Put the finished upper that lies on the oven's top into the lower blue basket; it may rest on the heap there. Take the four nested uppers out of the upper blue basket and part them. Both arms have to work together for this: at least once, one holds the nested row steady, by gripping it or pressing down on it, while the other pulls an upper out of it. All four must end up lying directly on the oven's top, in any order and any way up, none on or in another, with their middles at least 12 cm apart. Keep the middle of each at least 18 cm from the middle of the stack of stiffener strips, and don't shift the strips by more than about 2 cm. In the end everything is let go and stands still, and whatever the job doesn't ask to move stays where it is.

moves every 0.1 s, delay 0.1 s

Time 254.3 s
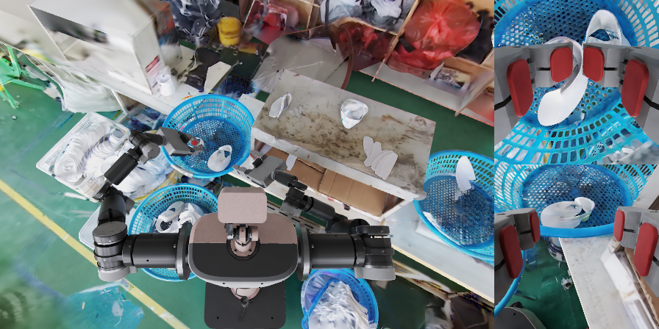C562 R497799418449562560574496568098e592771332 L438806446544579542556513418009e368738349

R505497494
R504497494
R504497495
R504497495
R503498496
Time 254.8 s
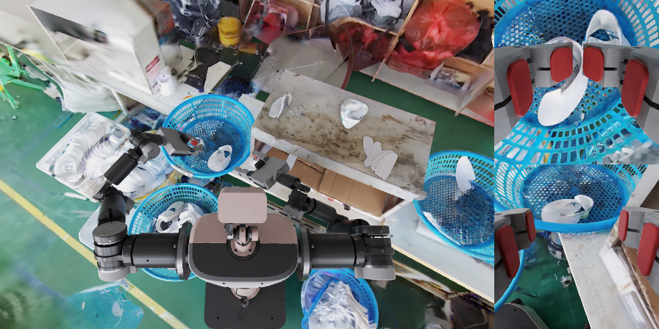C562 R499797415449562560574495568106e593771331 L438806446544579542556513418009e368738349

R503499496
R503498496
R502498497
R502498497
R502499497
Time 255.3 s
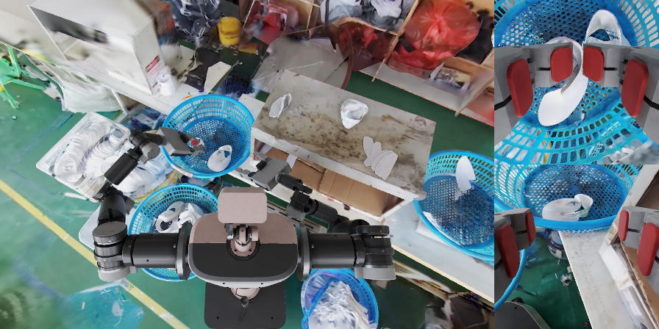C562 R501796413449562560574495568106e593771331 L438806446544579542556513418009e368738349

R502499498
R501499498
R501499498
R501500498
R501500498
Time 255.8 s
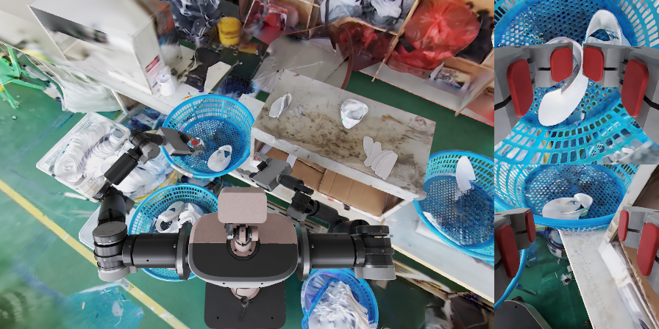C562 R502795412449562560574495567106e594772330 L438806446544579542556513418009e368738349

R501499498
R502499498
R502499498
R501499498
R501499498
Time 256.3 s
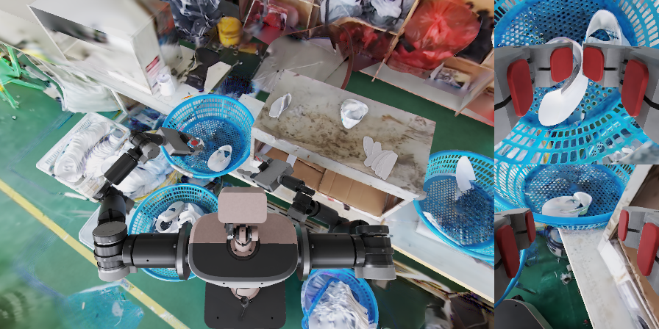C562 R503795411450562560574495567106e594772329 L438806446544579542556513418009e368738349

R501499498
hold
Re504500501
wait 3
L506495502e504498503
L525478508502500497500e513496509
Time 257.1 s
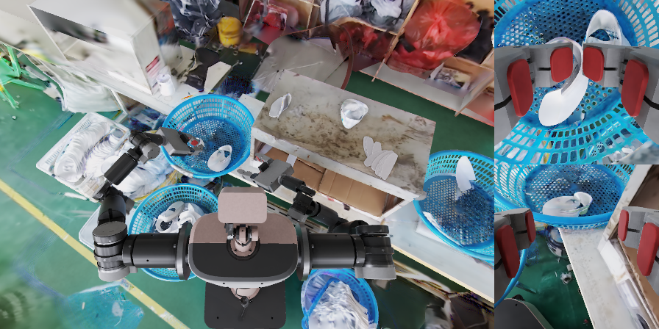C562 R504795411450562560574495567106e593773328 L438806446544580542556513418009e369738350

L549455515504499494500e524493515
L568435517505498492500e536487520
L583415515507499491500e546480522
L592402507508499490500e552474521
L595392496508499488500e556468516
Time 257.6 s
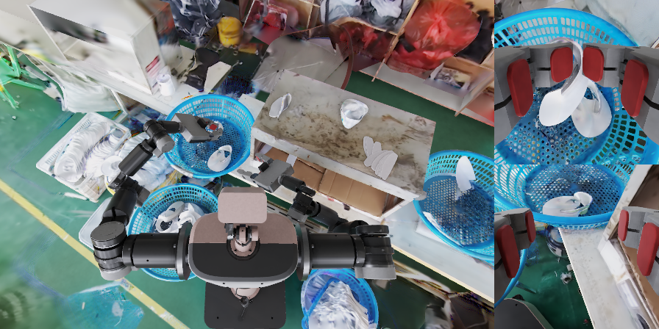C562 R504795411450562560574495567106e593773328 L470774453552569550561512421009e386731358

L596387482508500488500e557465510
L588389471509501489500e556462504
L577399463508501489500e550465497
L564417460506501490500e542470493
L546438466505501493500e531476493
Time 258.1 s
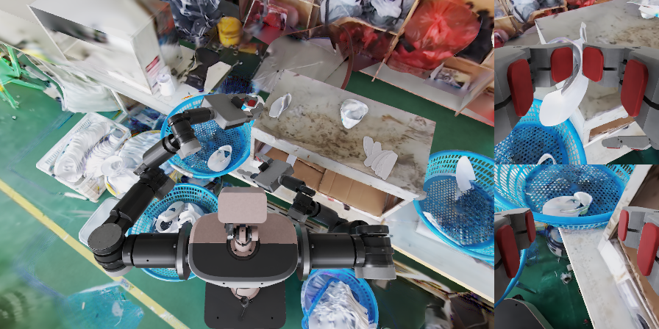C562 R504795411449562560574495567106e593773328 L516718441564549559564509424009e413713362

L527464477502501496500e518486494
L510487491e507495498
L502498499
hold
hold
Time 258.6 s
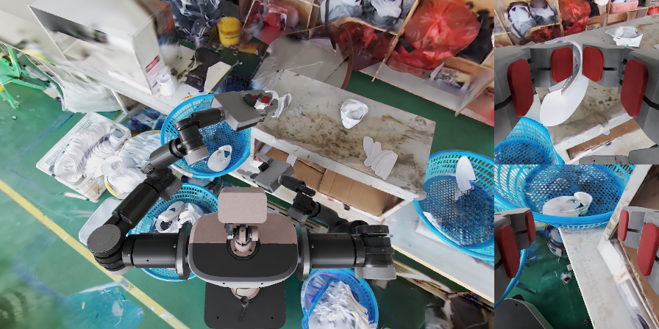C562 R504795411450562560574495567106e593773328 L526705433567544560563508423009e421707360

hold
L509506497500502500500e501502500
L533520489500507502500e507501498
L557536482500511504500e513499496
L566545478501513504500e517498494
L561545478501512503500e517499494
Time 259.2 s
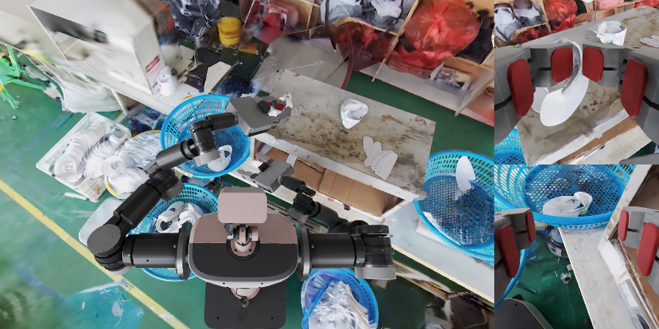C562 R504795411450562560574495567106e593773328 L543714428572545552554511416009e425706358

L545539485500509502500e515499494
L527524491501505501500e510500496
L509509497e504500498
L502502500
hold
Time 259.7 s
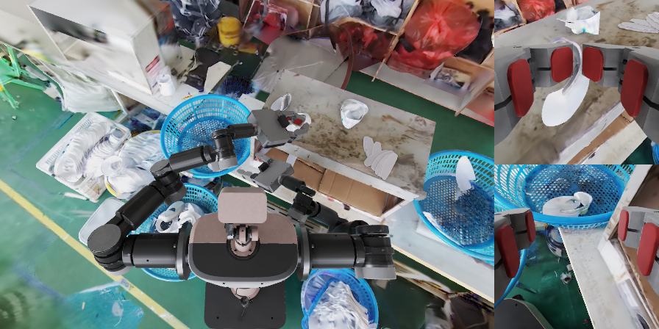C562 R504795411450562560574495567106e593773328 L560728422577546545544514411009e430706356

hold
hold
L503505502
L507509503
L506509503
L505509503e508508496
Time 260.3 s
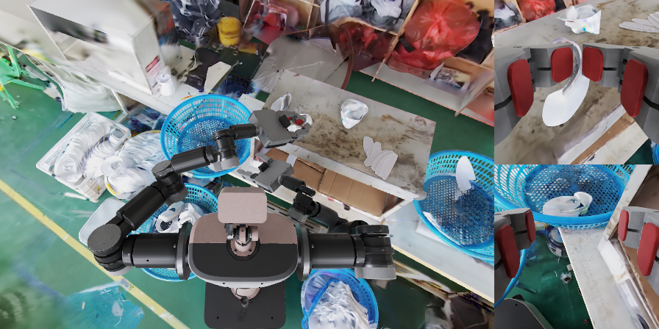C562 R504795411449562560574495567106e593773328 L561730423577546545544513411009e432707356

Re502501499 L503506501e504504498
L504507500
L502510501
L501511500
L500506500500500500539
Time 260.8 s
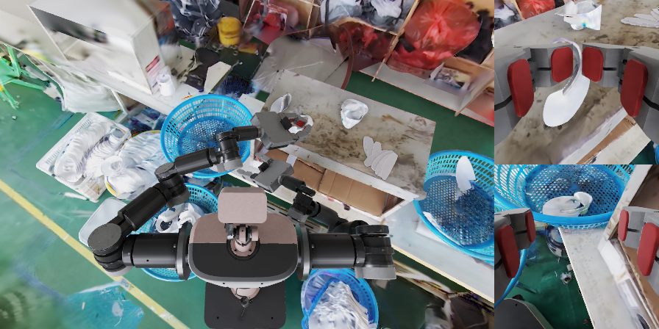C562 R504795411449562560574495567106e593773328 L563733424577546545544514411009e433709355

L500502500500500500539
L500501500499500500512
hold
Le502504499
Le502504499
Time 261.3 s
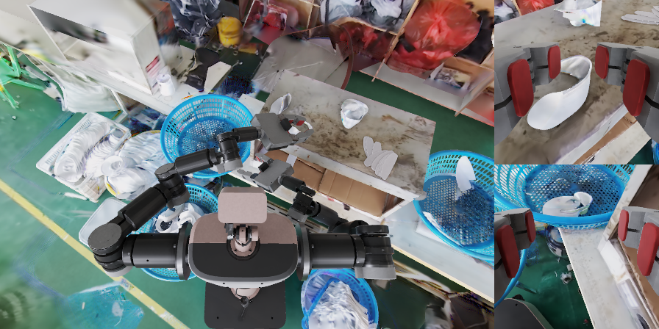C562 R504795411449562560574495567106e593773328 L563735424577547544544513411047e433710355

hold
hold
hold
hold
hold
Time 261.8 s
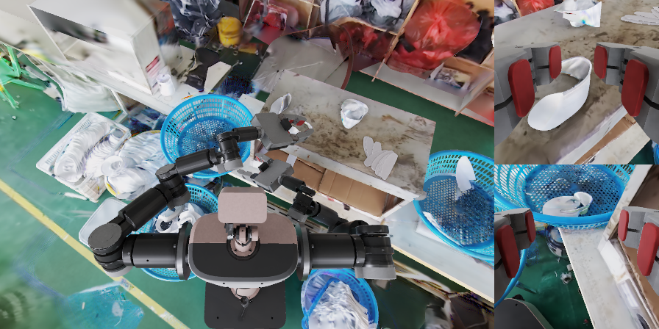C562 R504795411449562560574495567106e593773328 L563735424577547544544513411046e434711355

hold
hold
hold
hold
hold
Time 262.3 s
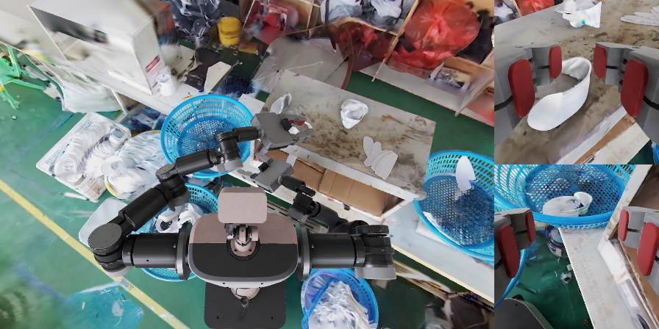C562 R504795411449562560574495567106e593773328 L563735424577547544544513411044e434711355

hold
hold
hold
hold
hold
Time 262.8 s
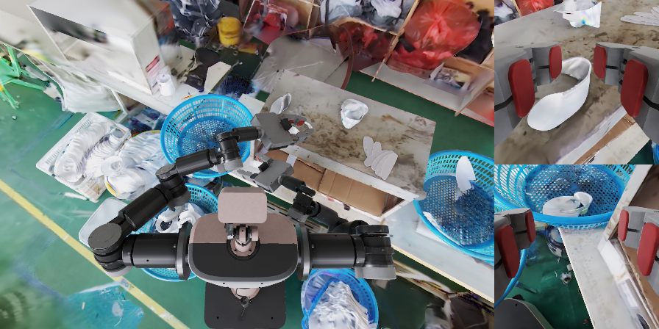C562 R504795411449562560574495567106e593773328 L563735424577547544544513411044e434711355

hold
hold
hold
hold
hold
